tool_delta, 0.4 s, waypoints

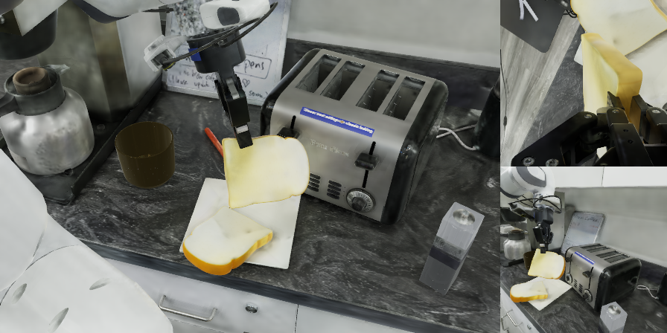R -10 505 618, 26 91 -33, -19 39 90, 14. Camera 700, 0 68 74, 100 0 0

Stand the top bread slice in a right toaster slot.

R427473420455527545486
